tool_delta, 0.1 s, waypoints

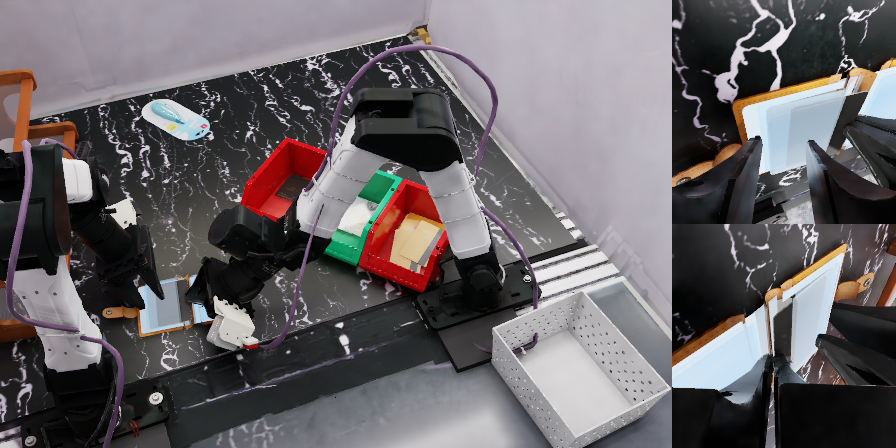R -231 946 704, -72 67 -19, -65 -74 -16, 3. L -303 941 711, 34 94 6, 90 -34 25, 31. Camera 964, 0 74 68, 100 0 0

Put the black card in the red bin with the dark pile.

R502499488499500500497 L507495514501502500499
